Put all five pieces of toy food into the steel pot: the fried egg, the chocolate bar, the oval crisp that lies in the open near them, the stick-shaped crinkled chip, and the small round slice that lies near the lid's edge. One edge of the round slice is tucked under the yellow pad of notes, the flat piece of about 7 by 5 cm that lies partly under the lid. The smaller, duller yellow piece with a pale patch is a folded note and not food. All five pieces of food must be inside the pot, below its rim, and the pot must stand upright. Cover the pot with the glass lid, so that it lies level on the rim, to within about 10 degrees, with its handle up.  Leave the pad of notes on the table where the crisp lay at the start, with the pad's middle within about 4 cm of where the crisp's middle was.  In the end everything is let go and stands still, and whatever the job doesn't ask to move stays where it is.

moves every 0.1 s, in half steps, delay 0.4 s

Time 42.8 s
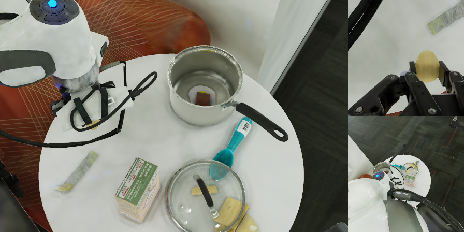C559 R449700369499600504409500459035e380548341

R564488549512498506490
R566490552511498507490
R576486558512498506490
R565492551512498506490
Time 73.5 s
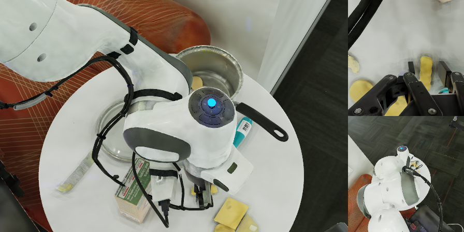C559 R507719334500600500491500600036e413584342

R497500500500500500484
R497500500500500500484
R497500500500500500484
hold
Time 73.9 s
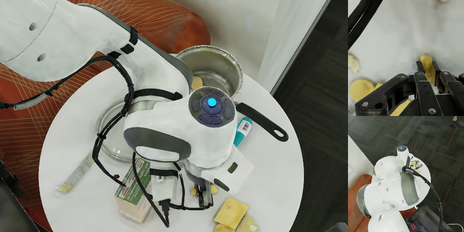C559 R508719334500600500491500600016e413583342

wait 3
R497472500
R497442500
R499396508
R494358515
R484338535498492504490
R478334553497484505490
R476356580495468507490
R477382597493458508490
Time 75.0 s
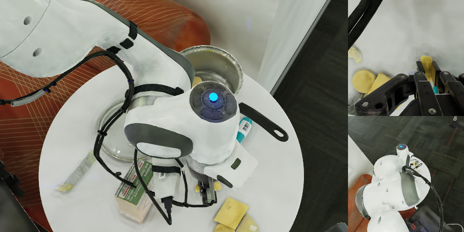C559 R510713335502600501491499600016e412581342

R478422598493456508490
R484452596493458508490
R491470586495460507490
R498482582494460505490
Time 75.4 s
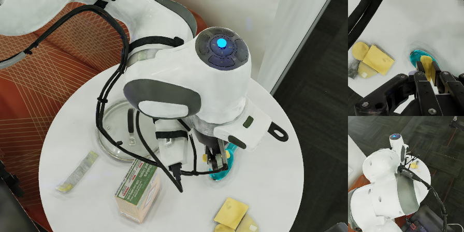C559 R512691344503600503481498598016e405570343

R503490582494462505490
R508494582494462505490
R511506585491462505490
R514516586491462505490
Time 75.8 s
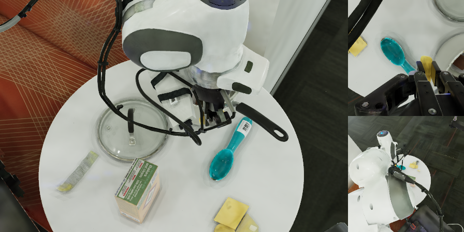C559 R510683360502600503461498592016e402567347

R515522585491462505490
R516532582492462503490
R518540578492462503490
R518546575492462503490
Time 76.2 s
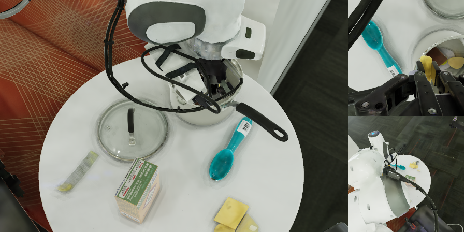C559 R511682376502600504442498581016e403570350

R518558565492462503490
R517570558491462502490
R517574550491464502490
R516558533491474502490
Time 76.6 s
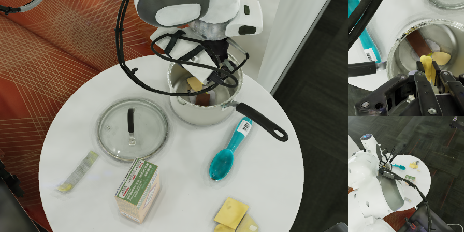C559 R512687388501600504429498571015e405575354

R517552522493482501490
R517546512493488501490
R516542508494490499490
R515540506493492498490
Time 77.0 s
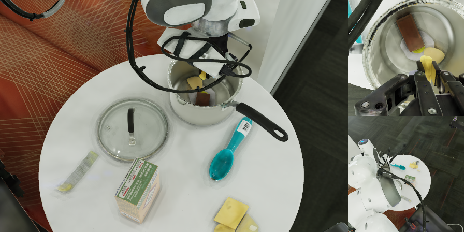C559 R512696397500600504418498557016e409583358

R513534507493494498490
R515528506493496498490
R515524506495496497490
R515522506495496497490
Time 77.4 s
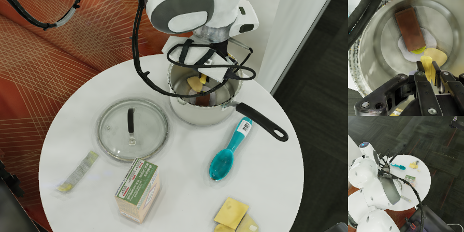C559 R512703399499600503415497552016e411589359

R513522507495496497490
R512522506495496497490
R512516506495496497490
R514512505495496497490
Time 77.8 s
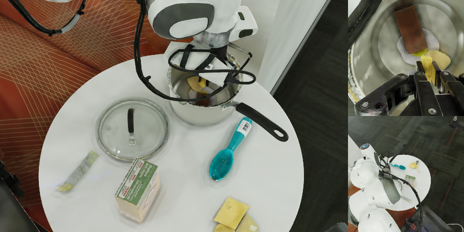C559 R513708400498600503414497551016e412592360

R512506503495496497490
R512502503495496497490
R512502503493498498490
R511502501493498498490
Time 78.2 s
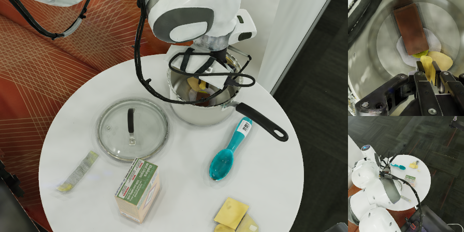C559 R513710400498600503414497550016e413593360

R508502504
R503502500
hold
R499500496
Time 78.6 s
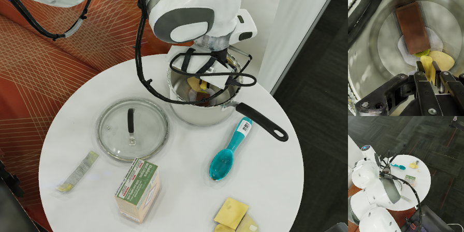C559 R514710400500600502413499549016e413594360

R498498494
R498496494
R498498497
R496498498
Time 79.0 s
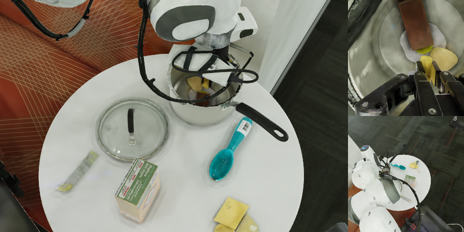C559 R515711401500600501412500548016e413596361

hold
hold
R497498500500500500514
R497498500500500500512
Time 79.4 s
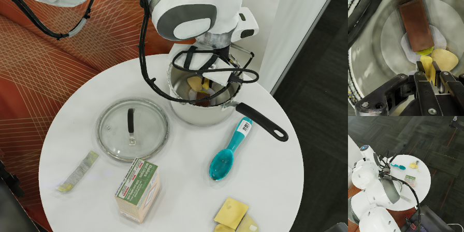C559 R515711400500600500413500549016e413596361

R497494500500500500512
R497492500
R499466498
R498440497
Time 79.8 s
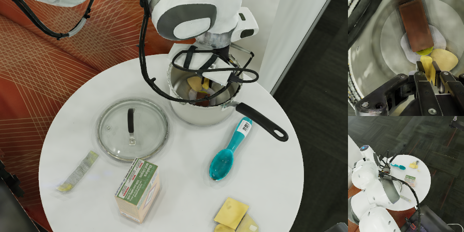C559 R515711401500600500413500549019e413596361

R500400490
R498368481
R498356458501502502500
R498358438
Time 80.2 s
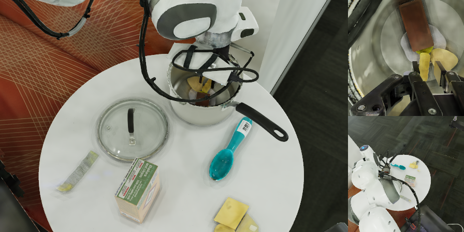C559 R515710401500600500413500549028e413595361

R497394418502504503500
R494428405
R494456405
R494482405
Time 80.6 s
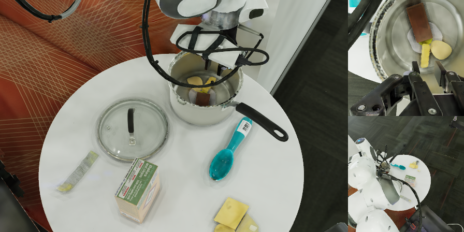C559 R517693398501600499413501550028e411588359

R496496407504498502500
R497504408
R499512412506498501500
R503516414507498499500
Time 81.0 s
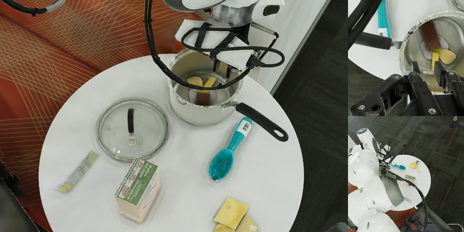C559 R520681385501600498415502553028e409581354

R506520417507498499500
R509524417509498498500
R513528419509498495500
R517532421509498495500
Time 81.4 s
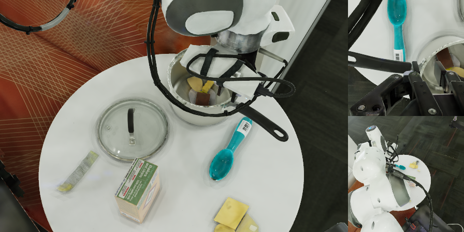C559 R521682370499600497416501554028e410580349

R521540423509498495500
R522546424509498495500
R525550427509500495500
R529556429508500494500
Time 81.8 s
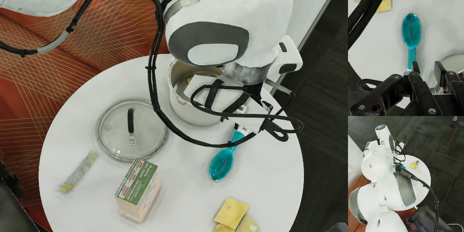C559 R522684356498600497417500555028e411580344

R531560433508498494500
R534558440508498494500
R532546460508498494500
R530546474509498493500
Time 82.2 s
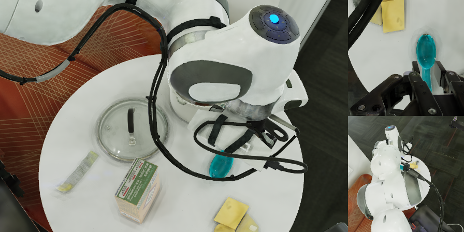C559 R523691341497600497418499557028e414583339

R530544487508496491500
R527544492508496491500
R525542493508496494500
R523536494508496494500
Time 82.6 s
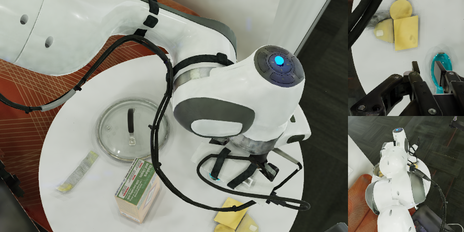C559 R525697332496600497418499558028e416587336

R525530496508496494500
R525526496508498491500
R525524496508498491500
R522524496509498493500
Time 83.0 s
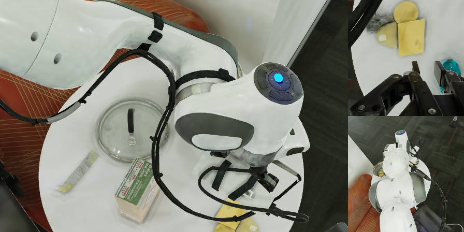C559 R525704330496600497418499557028e417591335

R520522497508496494500
R522518498508496494500
R521514501508496494500
R521510504508498494500
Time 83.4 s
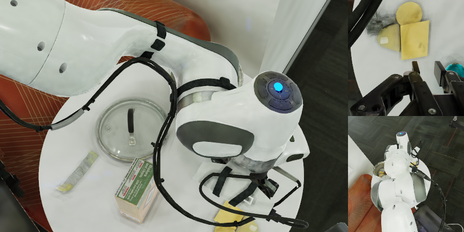C559 R526706329497600497418499557028e418594334

R518506504508498494500
R518506504508498494500
R515506503508498494500
R514506502508498494500
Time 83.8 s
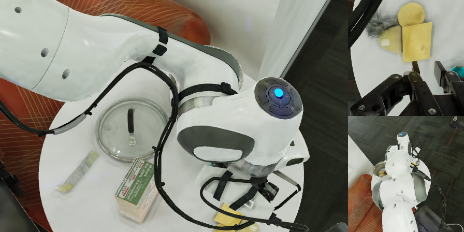C559 R526708328497600497418499557028e419595334

R511506501505498496500
R505504503
R504500505
R502498506
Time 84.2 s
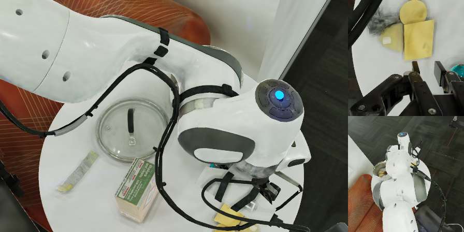C559 R528708328498600499418499557028e419596333

R501498504
hold
hold
hold
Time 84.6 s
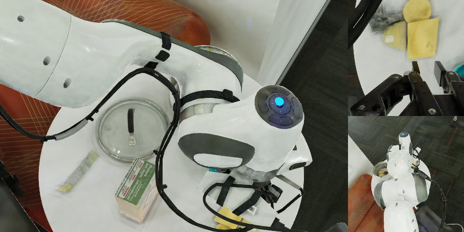C559 R529709328499600500417499556028e419597333

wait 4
R499518498500500500540
R499532498500502500540
R499542498499502498537
R503542500499502498528
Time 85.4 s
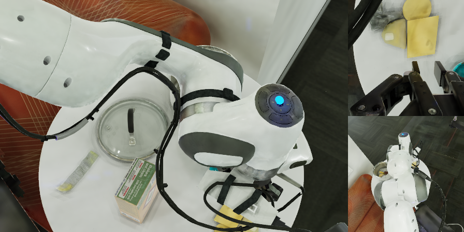C559 R529709329499600501417499556028e419597333

R506536501499502498519
R508528501500502497510
R508522501
R508520501
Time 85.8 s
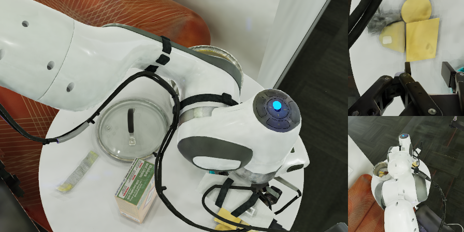C559 R528713328499600500417499556052e420599333

R508518501
R508518501
R507512502
R507508502
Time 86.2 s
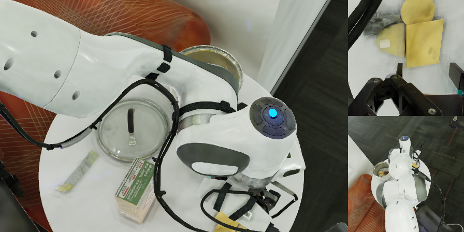C559 R528717328499600500417499556067e420602333

R507504502
R508500504
R507500502
R505500503
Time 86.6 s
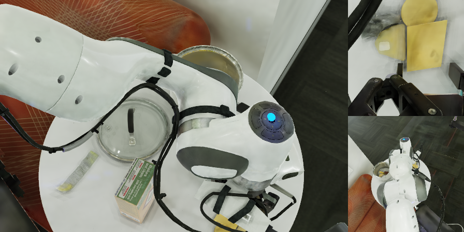C559 R528720328499600500417499556067e421603333

R504500502
hold
hold
hold
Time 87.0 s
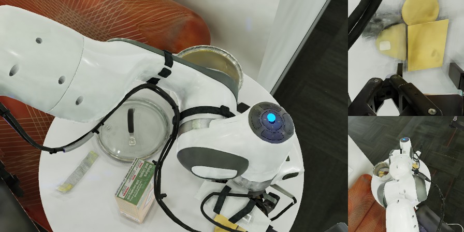C559 R528720328500600500417500556067e421604333

hold
R500500500498502501460
R500500500498502501460
R500500500498500501460
R497502500498500501460
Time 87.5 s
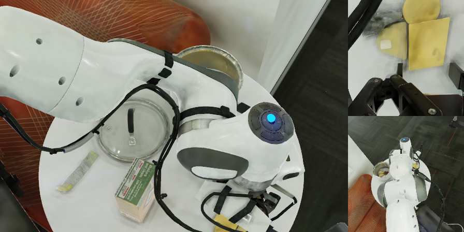C559 R529720328500600501418500557067e421604333

R494504499500500503460
R494504499500500503460
R494504499500500503460
R494504499
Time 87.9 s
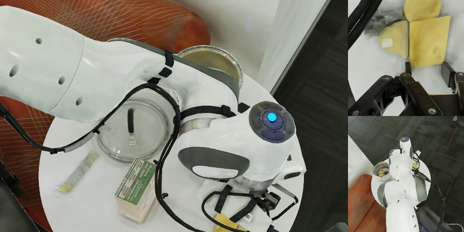C559 R529719328501600501418500557047e421604333

R494504499
R494504499
R494504499
R494478499
R494452499
R494408499
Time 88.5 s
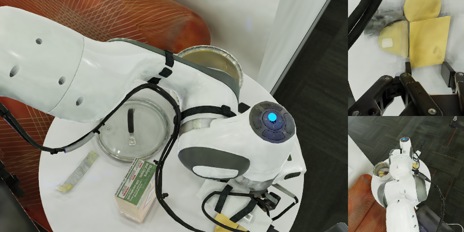C559 R529720328501600501418500557047e421604333

R497366500
R497374500
R493402498
R486442495
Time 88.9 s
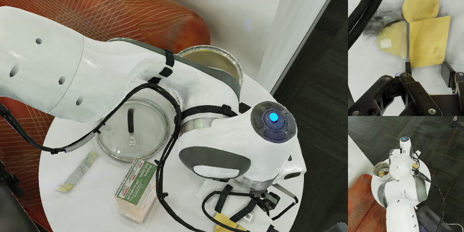C559 R529719328499600501418499557047e421603333

R482472496
R481484495
R483482495
R486480495
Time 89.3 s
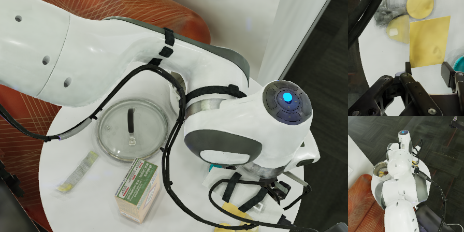C559 R531705329500600502418499557047e419598332

R488484497
R489494499
R492504499
R499510498
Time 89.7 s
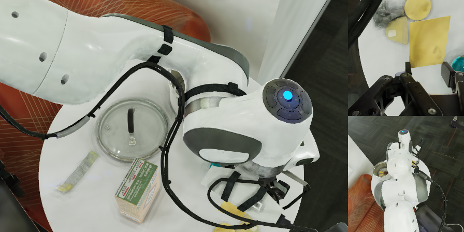C559 R530703329499600501418499558047e419595333

R502510499
R506508498
R507504499
R507502499
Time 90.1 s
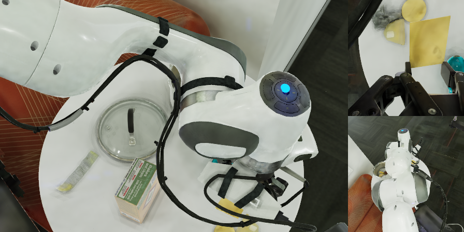C559 R528701329499600501418499557047e418592333

R507502499
R507502499
R507502499
R507502499
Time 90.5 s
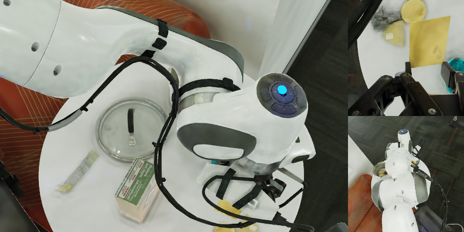C559 R528702328499600501418499557047e418592333

R507502499
R507502499
R506502501
R504502499
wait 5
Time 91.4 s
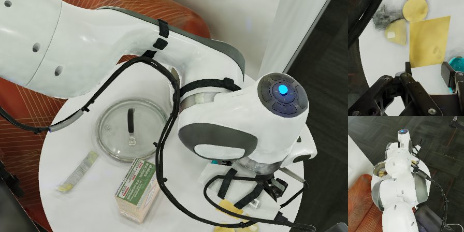C559 R529702328500600500418500557047e418593333

R496500501
R493472501
R490444503
R466406511
R440374521500498503490
R411384532
R387404540501496504490
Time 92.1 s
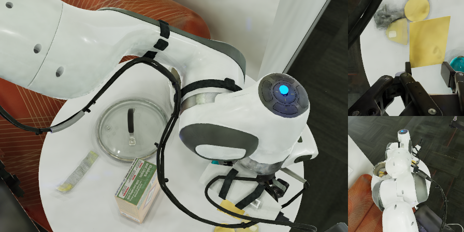C559 R530702328500600500418500557047e418592333

R370432541499496506490
R387460530
R388476529
R387486530500496500490
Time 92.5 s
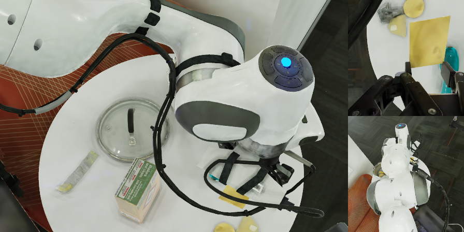C559 R528688331502600500418501557047e414584334

R379488534
R397488527
R394490530
R391492532500496497490
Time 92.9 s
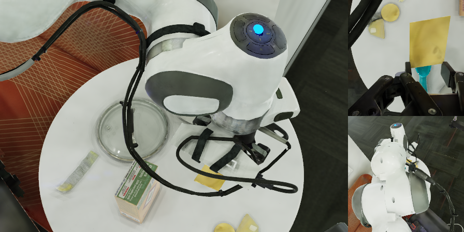C559 R515682336499600500417499555047e405570336

R380496535
R398496529
R395496531
R392496531499496496490
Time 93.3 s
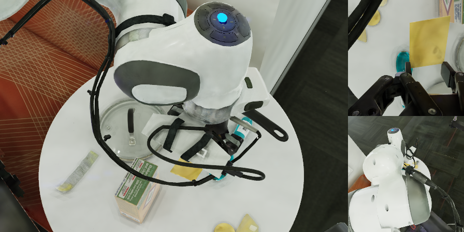C559 R504681341498600500416498554047e399562337

R383498536499496496490
R399498530
R395496531502496496490
R392496531
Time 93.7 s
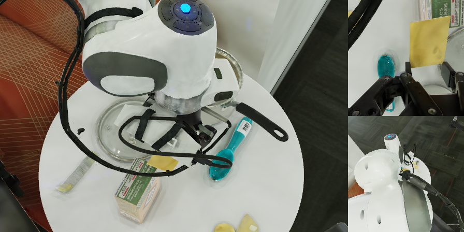C559 R493682345498600500415498553047e392556338

R385498534
R401498529502496496490
R398498532
R395500531502496496490
